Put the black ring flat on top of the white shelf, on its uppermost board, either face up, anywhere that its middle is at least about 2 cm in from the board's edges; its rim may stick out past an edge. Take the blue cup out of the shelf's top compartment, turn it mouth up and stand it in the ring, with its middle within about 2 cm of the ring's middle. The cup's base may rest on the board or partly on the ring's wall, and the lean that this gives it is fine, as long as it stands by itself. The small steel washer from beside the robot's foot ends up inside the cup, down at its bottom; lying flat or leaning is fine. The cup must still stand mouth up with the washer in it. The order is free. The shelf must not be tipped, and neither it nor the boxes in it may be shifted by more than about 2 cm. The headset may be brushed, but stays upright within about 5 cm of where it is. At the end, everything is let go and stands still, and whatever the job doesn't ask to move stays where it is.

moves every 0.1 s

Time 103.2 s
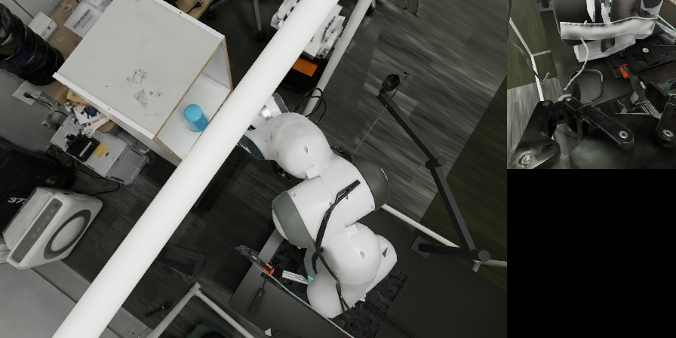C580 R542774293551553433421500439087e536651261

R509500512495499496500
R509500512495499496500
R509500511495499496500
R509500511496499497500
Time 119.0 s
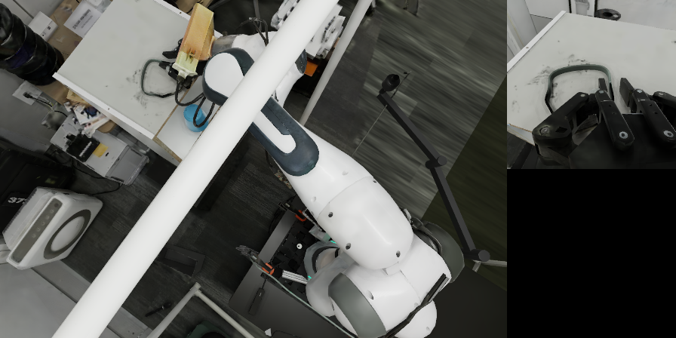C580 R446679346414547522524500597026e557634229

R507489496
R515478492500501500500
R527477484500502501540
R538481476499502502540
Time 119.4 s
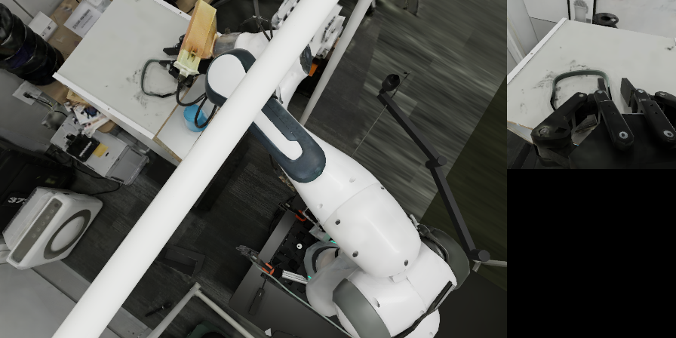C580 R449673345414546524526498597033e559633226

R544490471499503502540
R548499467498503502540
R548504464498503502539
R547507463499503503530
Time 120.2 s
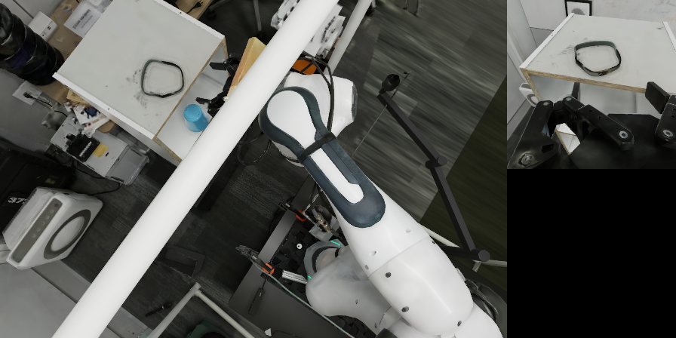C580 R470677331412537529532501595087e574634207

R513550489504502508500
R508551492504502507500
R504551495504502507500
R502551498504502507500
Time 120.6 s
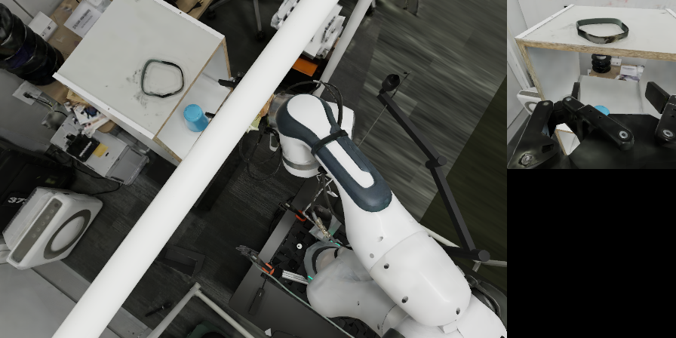C580 R472692328410529532533501594087e576635208

R500552501504502507500
R498552502504501507500
R497552503504500508500
R497551504504500508500
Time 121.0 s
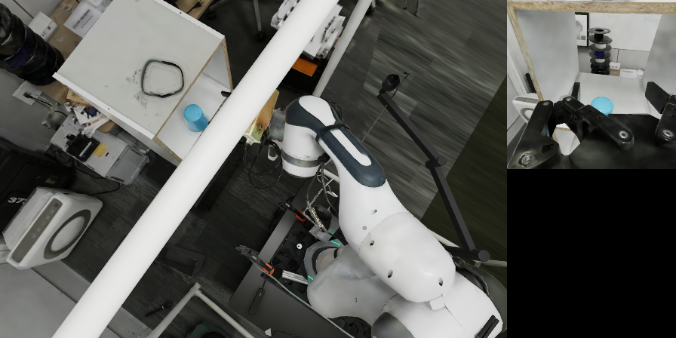C580 R472706327408521533534501594087e573634214

R497551506504500508500
R496552507504500507500
R496552507504501507500
R495552508504501507500
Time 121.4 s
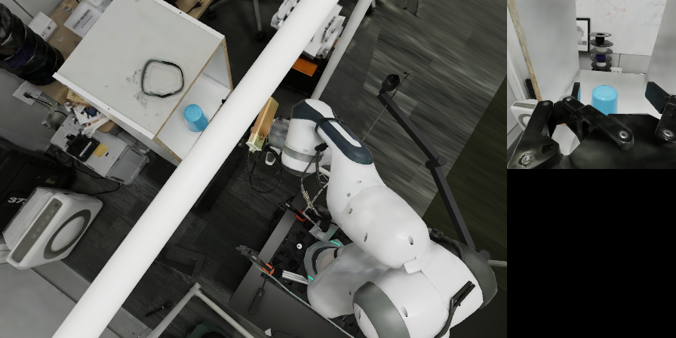C580 R471721327406512533534501594087e566633224

R496548508504501507500
R497543508504501506500
R498537508503501505500
R500527508503501504500
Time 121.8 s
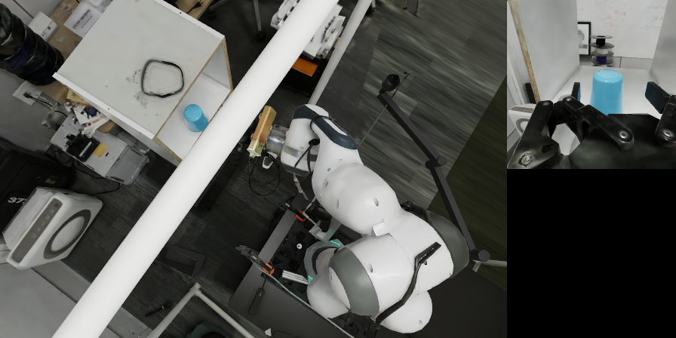C580 R469733327406506533533501594087e558635236

R500521508503501503500
R501516509503502503500
R501514509502502503500
R501513509502502502500
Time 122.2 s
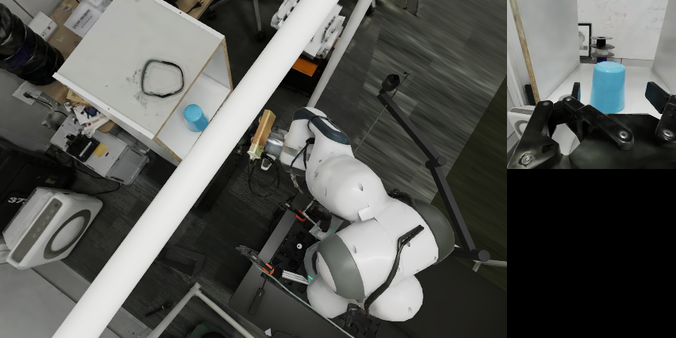C580 R469737327406503533533501594087e554636241

R502513509502502502500
R502512509502502502500
R502512509502502502500
R503511509502502502500
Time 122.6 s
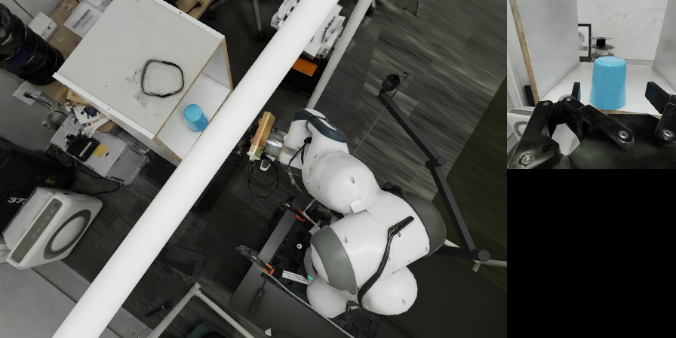C580 R468740327406502533533501594087e552638244

R503508509
R503505509
R503503508
R503502508
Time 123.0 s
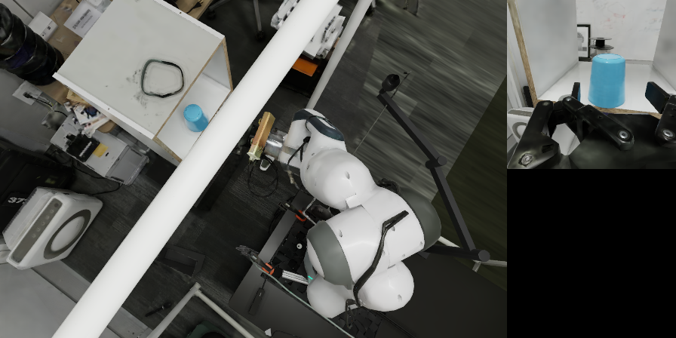C580 R468741328406501534534501594087e550639246

R503502506
R502502504
R501502502
hold
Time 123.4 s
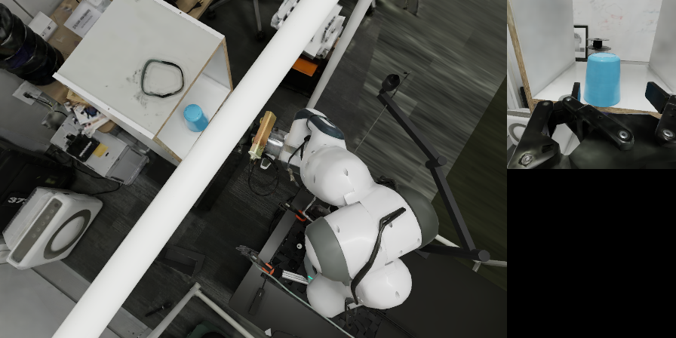C580 R469742329406500535535500594087e550639247

hold
hold
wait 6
R486504502
R473509505
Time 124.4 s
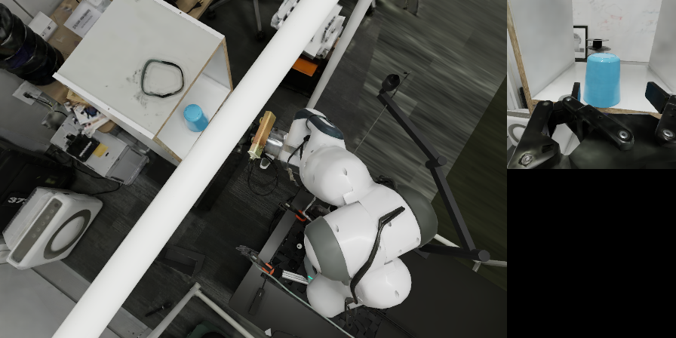C580 R468742330406499535535500594087e549639247

R473510505
R468512508
R469512510
R471510511
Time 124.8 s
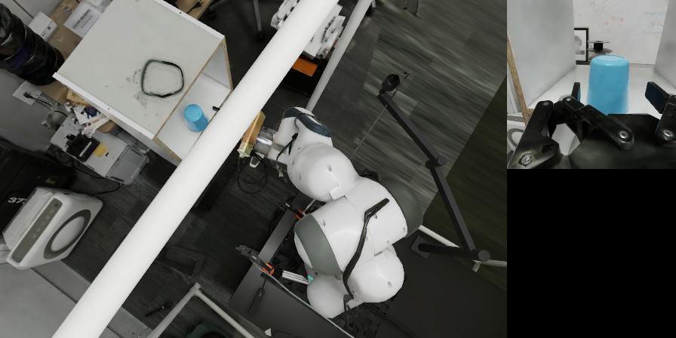C580 R460743331406498535535500594087e545641250

R476509510
R479509509499499497500
R482508508499499497500
R484507507499500497500
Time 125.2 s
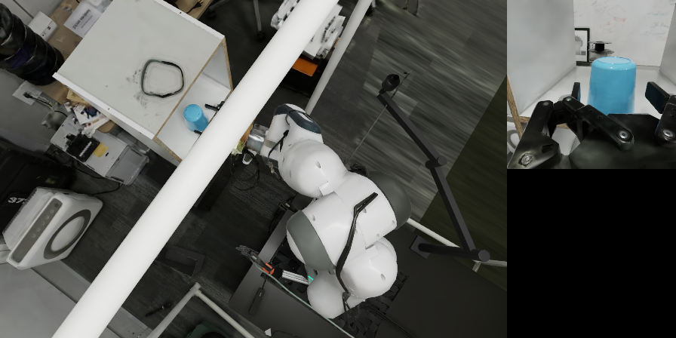C580 R455743333406497534534500594087e542643252

R486507506499500497500
R487507505499500497500
R487507505498500497500
R487507505498500497500
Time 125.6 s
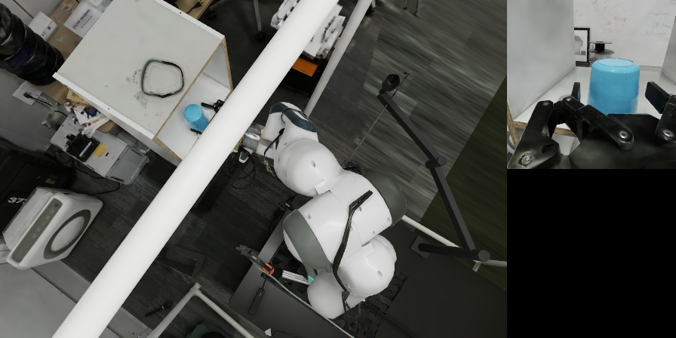C580 R451744334406498534534499594087e540644253

R489506504498500498500
R491506503
R494506502498500498500
R496506502498500498500
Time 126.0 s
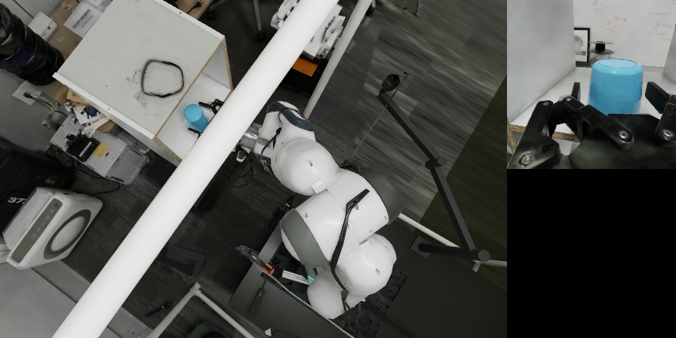C580 R450744335406497534534499594087e539645254

R496505502498501498500
R497505501498501498500
R497504501
R498503500
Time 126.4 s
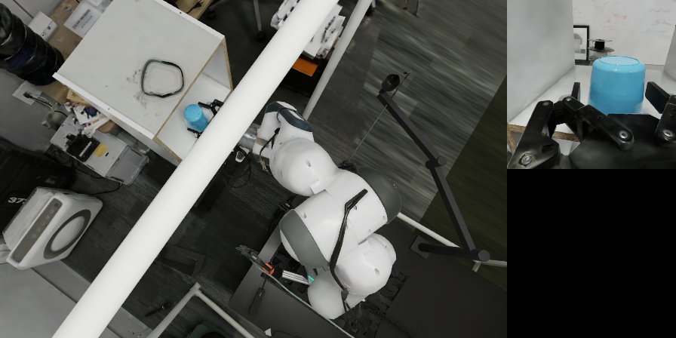C580 R449745335406499534534499594087e539645254

hold
hold
hold
hold
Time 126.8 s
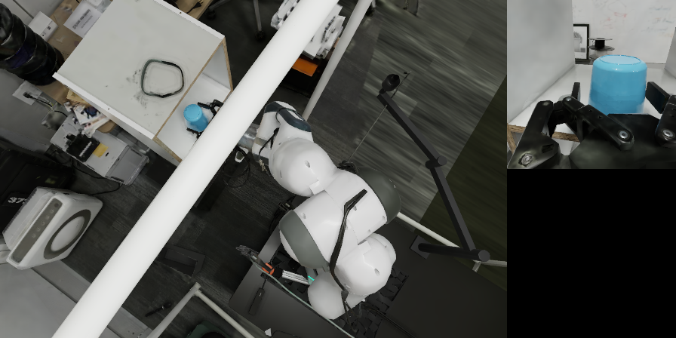C580 R449745335406500534534500594087e539645253

hold
hold
hold
hold
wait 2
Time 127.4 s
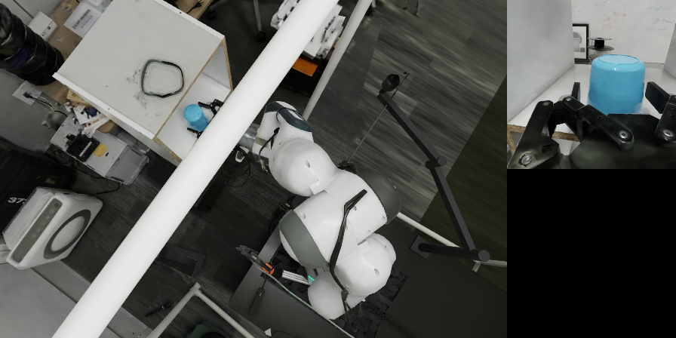C580 R449745335406500535535500594087e539645253

R500500500500499500460
R500500500500499500460
R500500500500499500460
R500500499500499500460
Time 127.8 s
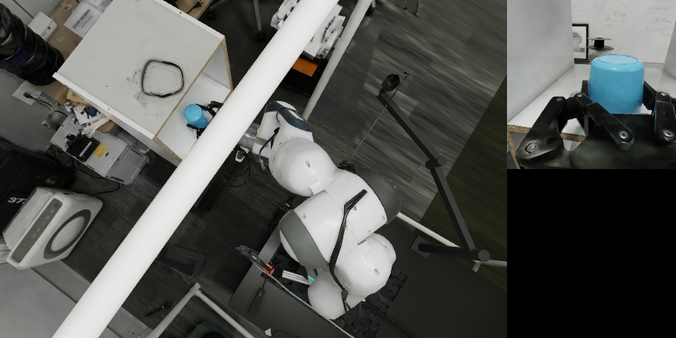C580 R449745336406500535535500594068e539645253

R499500499500499500460
R499500499500499500460
R499500499500499500460
hold
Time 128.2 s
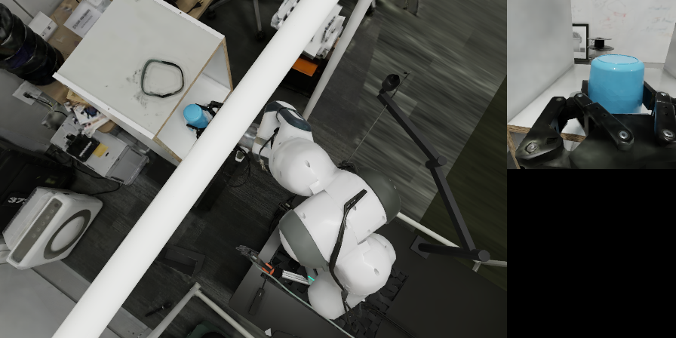C580 R449745336406500534534500594068e538645253

hold
hold
hold
R512492495503500499490
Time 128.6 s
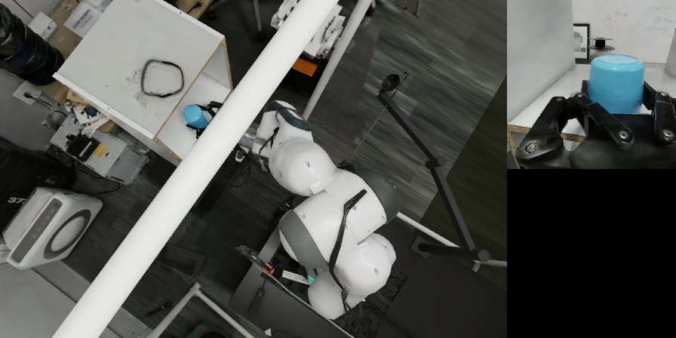C580 R449745335406500534534500594068e539645253

R524484491505500498490
R537482486510501497490
R547480481514501495490
R552479477517501495490
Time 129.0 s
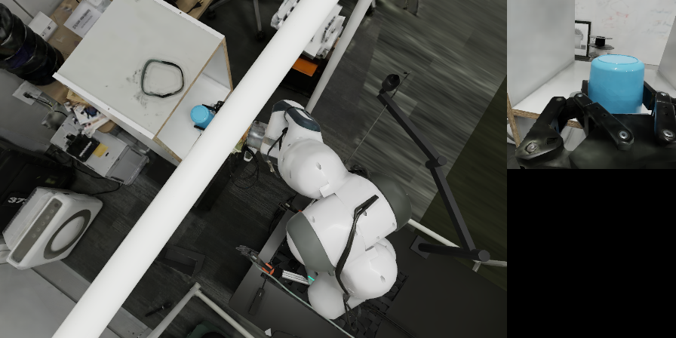C580 R457744334406502533533492594068e543642251

R552475475522501494490
R550471475526501494490
R541467477528501494490
R533464479529501493490
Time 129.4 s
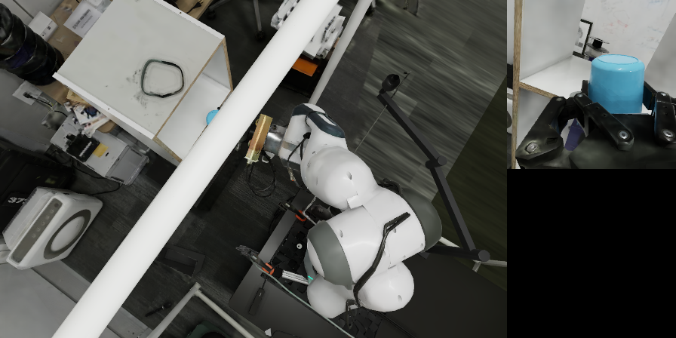C580 R469739330406502533531468590068e551638244

R523462482529501493490
R517463484529501492490
R512464487529501491490
R510465489530501490490
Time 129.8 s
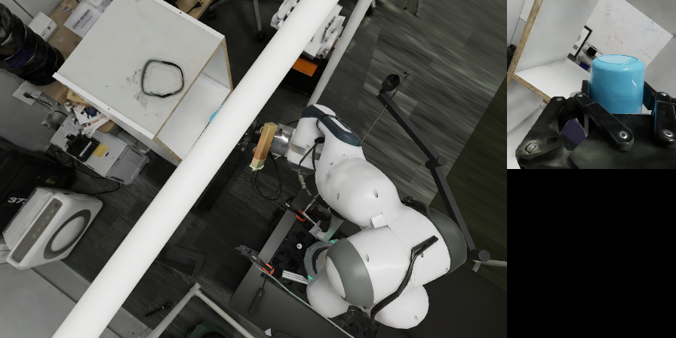C580 R473729328406500533527443578068e558635237

R508465491530501490490
R508466492529501490490
R507467491529501489490
R506468491529501489490
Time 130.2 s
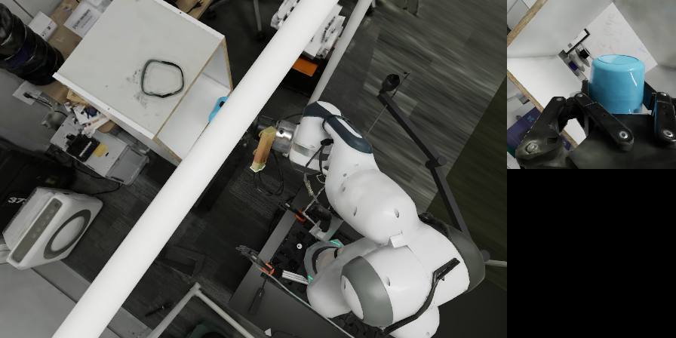C580 R473720328405500533521422559068e564634230

R505467491530501489490
R505467491530501489490
R505468492530501489490
R505468493530501489490
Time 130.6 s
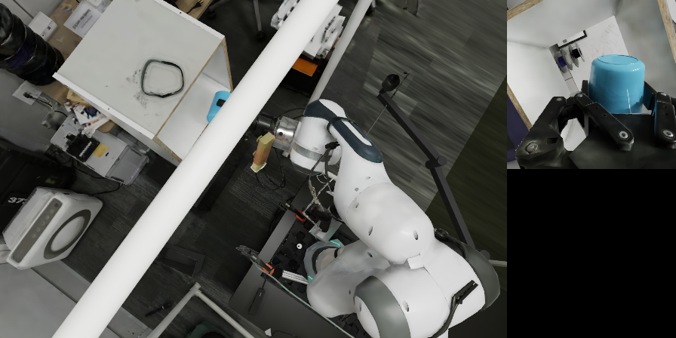C580 R473711327405500532513407536068e568633223

R505469494530501489490
R505469494530501489490
R504469495530501489490
R504469496530501489490
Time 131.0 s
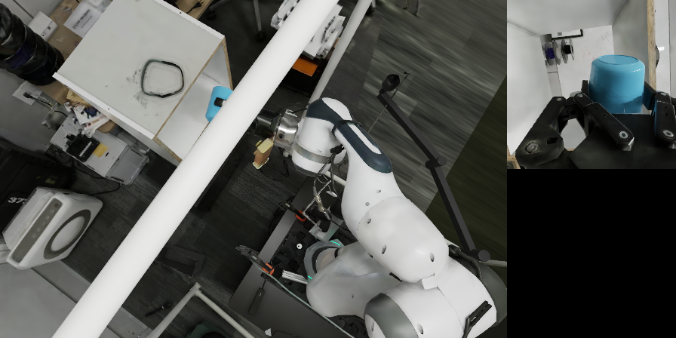C580 R474703327405499532504400509068e572633217

R504469496530501489490
R504469496530501489490
R504469496530501489490
R503469497530501488490
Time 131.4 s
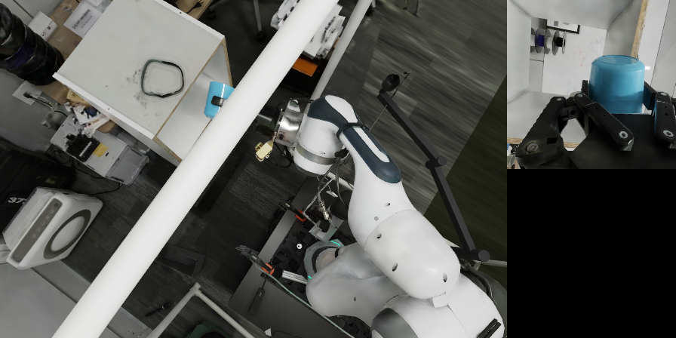C580 R474694326405499531495402482068e574634212

R503470497530501488490
R503470497531501488490
R503470497531502489490
R503471497531502489490
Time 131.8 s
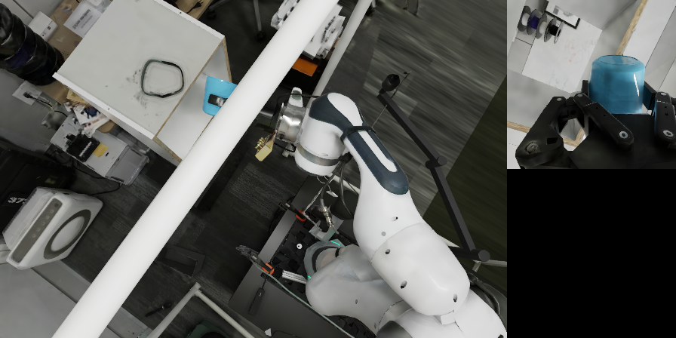C580 R474685326405499531487411456068e576635207

R503471497530502489490
R503471497530501488490
R503471498531501488490
R503471498531501489490
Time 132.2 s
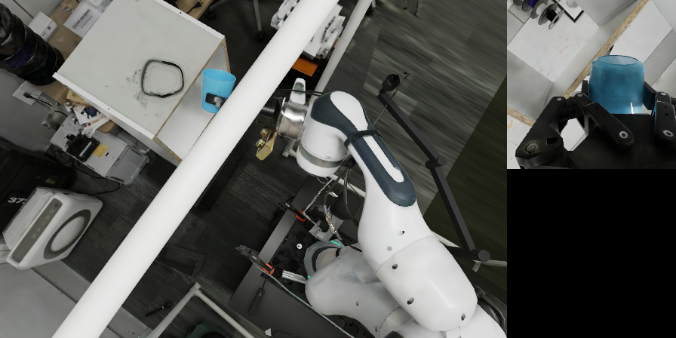C580 R474676326405499530479428433068e577635203

R502472498531502489490
R501473499531502489490
R496474500531502488490
R491475502531502488490
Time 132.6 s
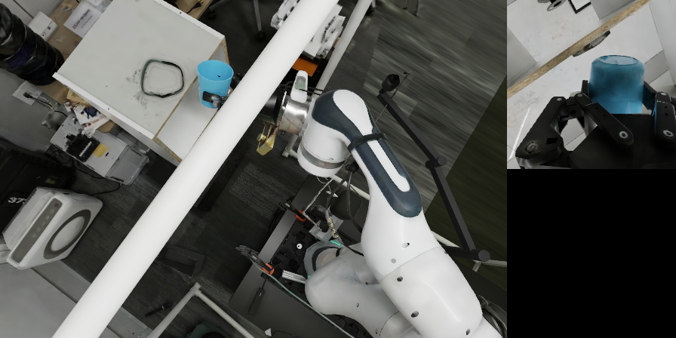C580 R474667326405499530474451417068e577636201

R480479506530501488490
R470483510530501488490
R461492515526501490490
R454499520521502492490
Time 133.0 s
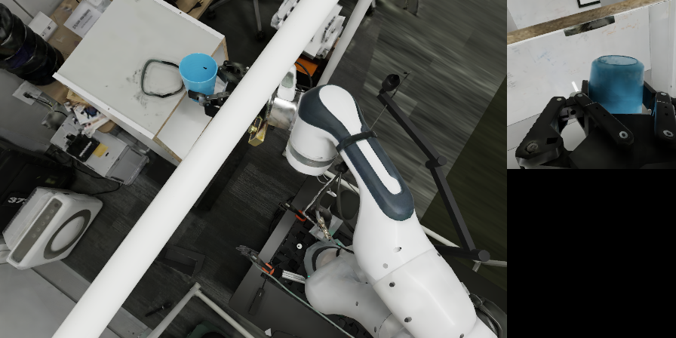C580 R467661326404500529472474408068e575635202

R461503520515502494490
R459506522513502495490
R458505523513502496490
R464503519511503497490
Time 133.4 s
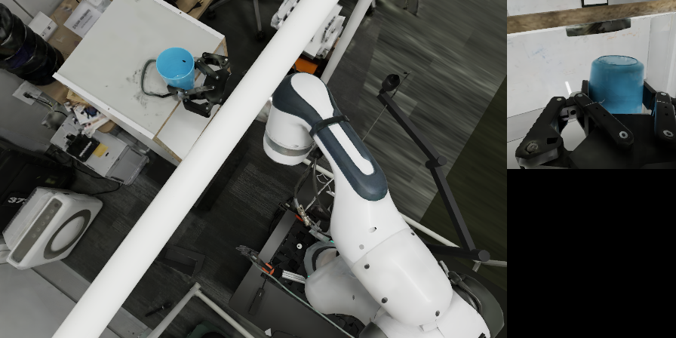C580 R455663331404501529471488405068e568633210

R463505518511503497490
R466505517510502497490
R468505515510502497490
R476503513508502498490
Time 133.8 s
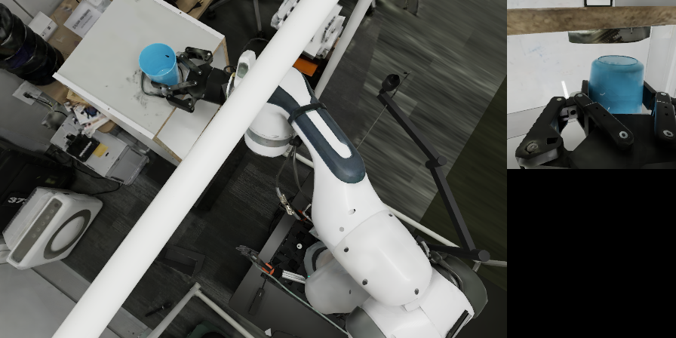C580 R446665334404501529471495404068e563633217

R483507510506503499490
R489510507505503499490
R493512504505503499490
R495509502504502499490
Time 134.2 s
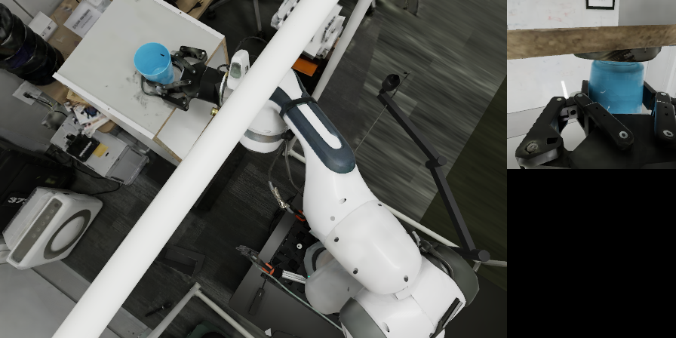C580 R443668336405501530470497405068e561633220

R496508501504502499490
R497508500504502500490
R497509500504502500490
R498510499504501500490
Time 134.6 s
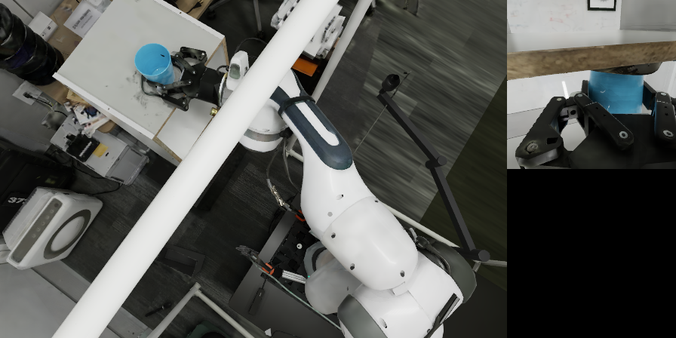C580 R442670337405501531469497405068e560633222

R498510497504501500490
R498507497504501500490
R499504496504501500490
R499501495504501500490
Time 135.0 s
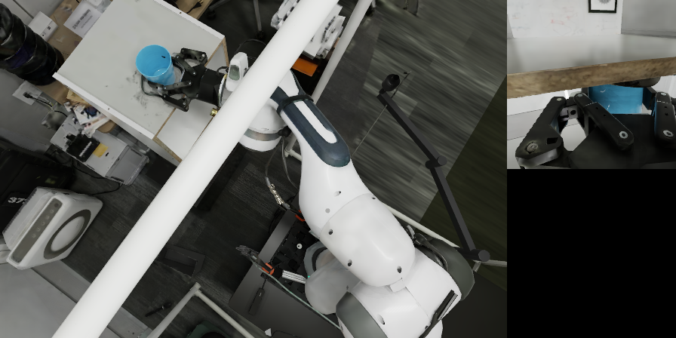C580 R442672337405502531469497405068e559633222

R499500495504501501490
R499500495504501501490
R499501495504500500490
R500501495
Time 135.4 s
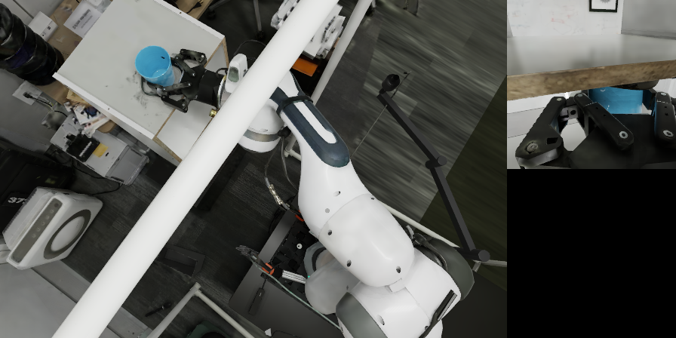C580 R442672337405501531469499405068e559633222

R501500496
R502499498
R502499498
R502499498
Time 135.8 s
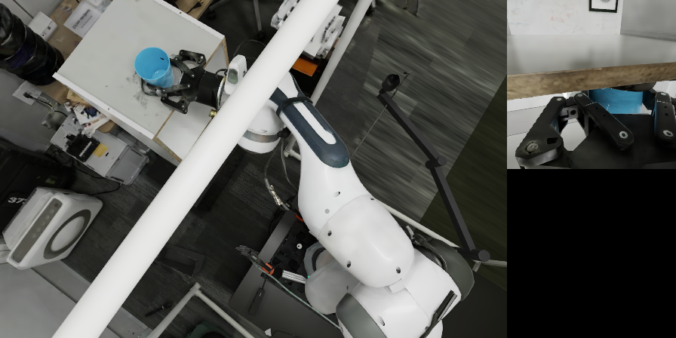C580 R441672336405501531469500405068e559633222

R502499499
hold
hold
hold
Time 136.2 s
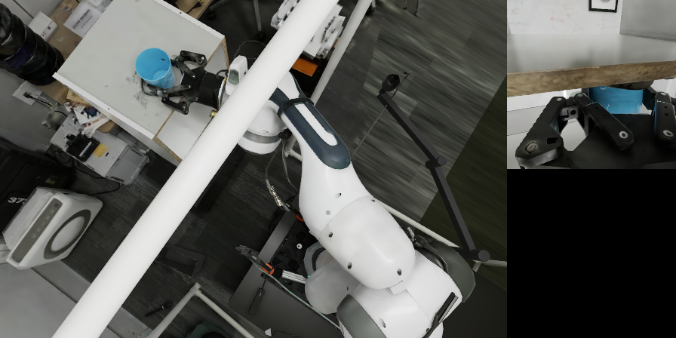C580 R442672336405501531469501405068e560633222

hold
hold
hold
R499500500499500500520
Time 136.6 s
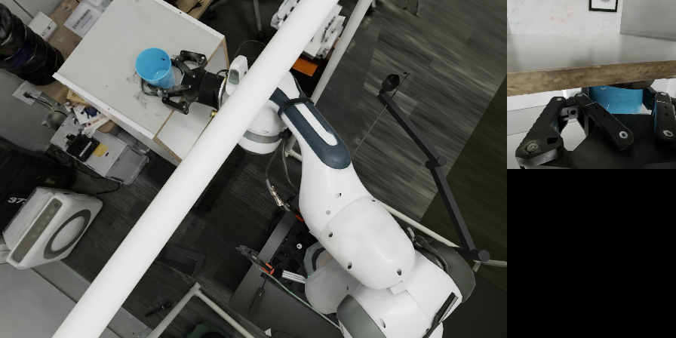C580 R442672336405500531469501405068e560633222

R500500500499500500520
R500500501499500500520
R500500501499500500513
hold
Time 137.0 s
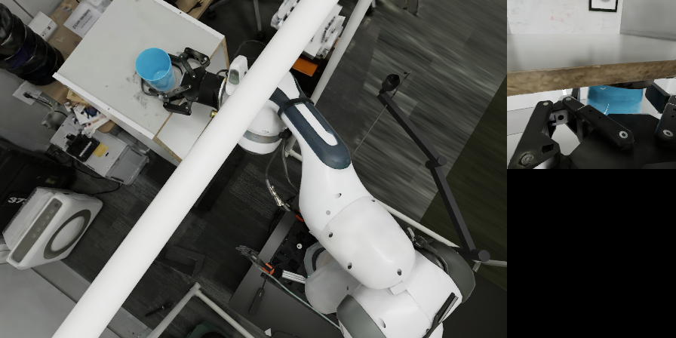C580 R442672336405500531469501405087e560633222

hold
hold
hold
hold
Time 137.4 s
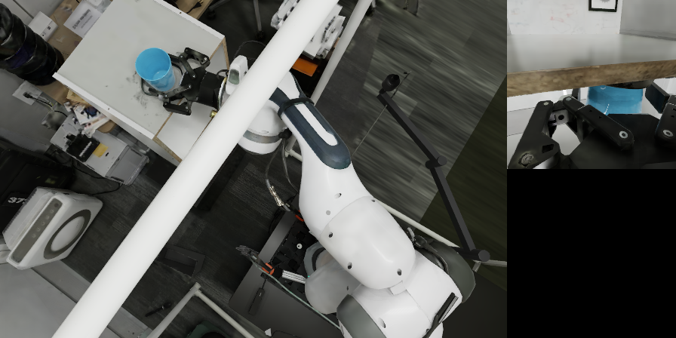C580 R442672336405500531469500405087e560633222

hold
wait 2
R514499496
R528498491
R530498489
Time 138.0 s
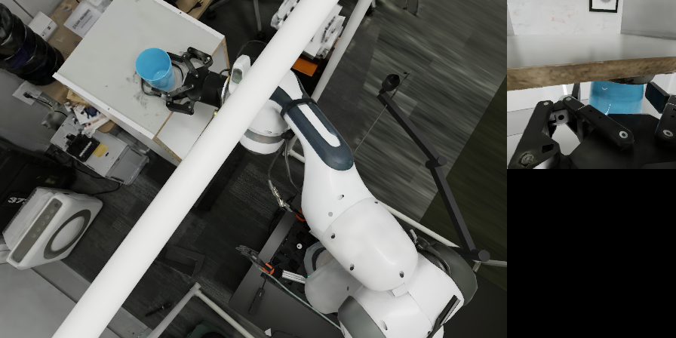C580 R445672336405501532468500405087e561633220

R538497484
R542498480
R547499477
R539500479
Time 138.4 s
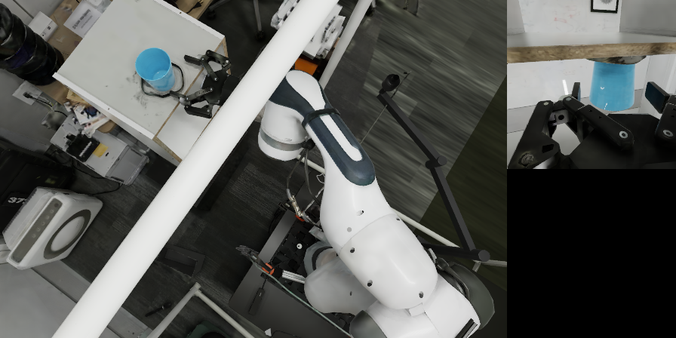C580 R456671334405501532468500405087e566633213

R537508476498497495500
R536517473495494490500
R531518475495494489500
R526523477493493487500
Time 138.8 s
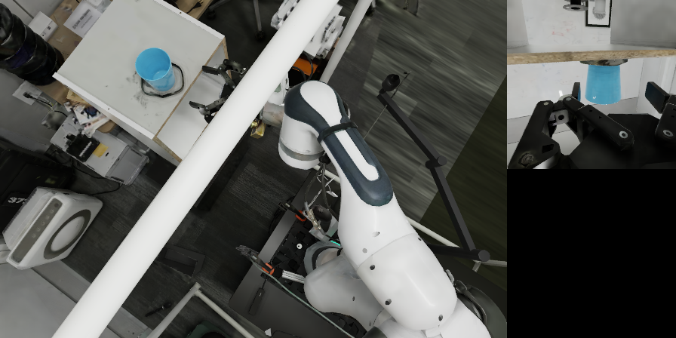C580 R466675328405512528472499404087e570634206

R519529477492491484500
R514536478491490481500
R511538480490489479500
R509539481490490479500
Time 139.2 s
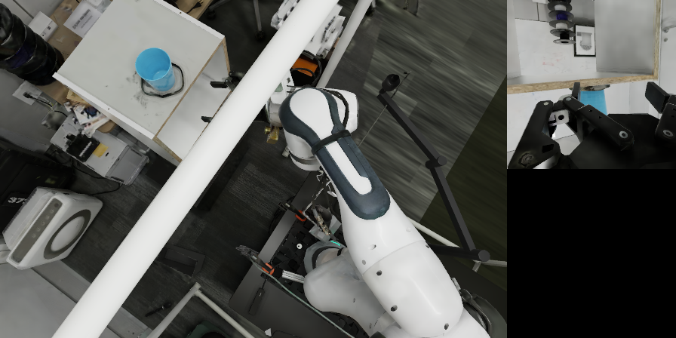C580 R470685322407534516481496402087e571634203

R508539482490490478500
R506540483490491478500
R505541484491491477500
R504542485492492477500
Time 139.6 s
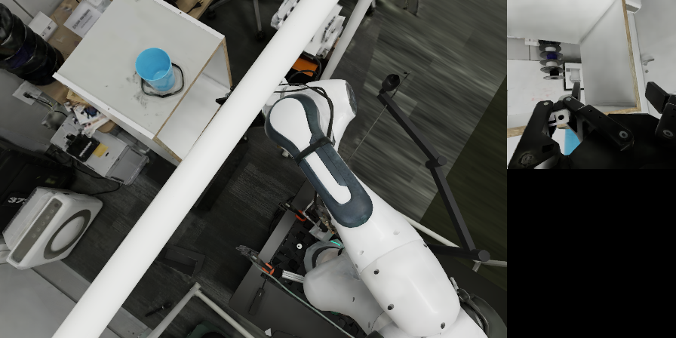C580 R473696316416553506488491401087e570634204

R504543485493493476500
R501531490495495483500
R501530489496496483500
R503533487496496482500
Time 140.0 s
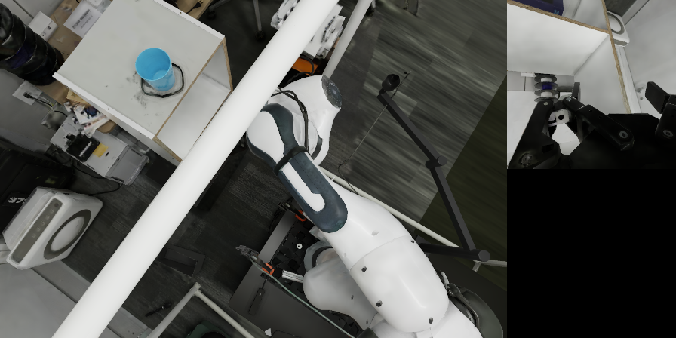C580 R475709311431572498491488401087e567634205

R502528489497497485500
R502531487498498484500
R504535484499498482500
R504533486499499483500
